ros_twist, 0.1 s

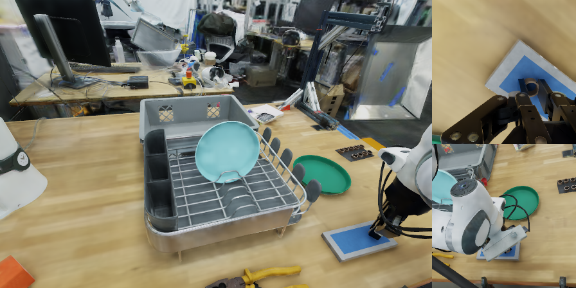R 323 72 32, 2 0 -100, -63 78 -1, 18. Camera 125 539 480, 79 -20 -58, -21 -98 5

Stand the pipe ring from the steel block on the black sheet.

twist: {linear: {x: -0.005, y: 0.087, z: -0.002}, angular: {x: -0.01, y: 0.04, z: 0.00}}
gripper: {position: 0.000}
